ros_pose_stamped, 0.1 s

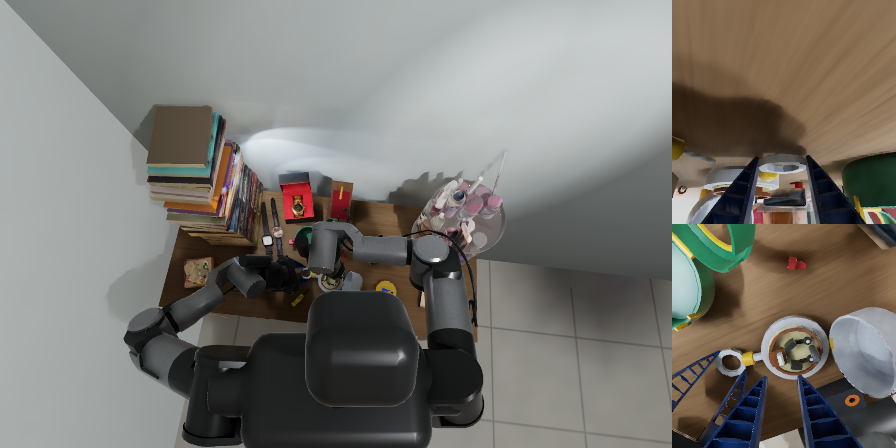R 288 30 91, -4 -1 -100, -48 -88 3, 26. L 302 104 17, 17 -53 -83, 95 31 -1, 39. Camera 70 10 1239, 32 -1 -95, 1 -100 1
right_pose: {position: {x: 0.2877, y: 0.0303, z: 0.0911}, orientation: {x: 0.969, y: -0.246, z: -0.016, w: 0.010}}
right_gripper: {position: 0.0265}
left_pose: {position: {x: 0.3015, y: 0.1039, z: 0.0168}, orientation: {x: 0.560, y: 0.775, z: -0.174, w: 0.236}}
left_gripper: {position: 0.0387}

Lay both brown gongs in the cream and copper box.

right_pose: {position: {x: 0.2855, y: 0.0359, z: 0.0665}, orientation: {x: 0.987, y: -0.163, z: -0.010, w: 0.004}}
right_gripper: {position: 0.0266}
left_pose: {position: {x: 0.3015, y: 0.1040, z: 0.0167}, orientation: {x: 0.560, y: 0.775, z: -0.174, w: 0.236}}
left_gripper: {position: 0.0264}
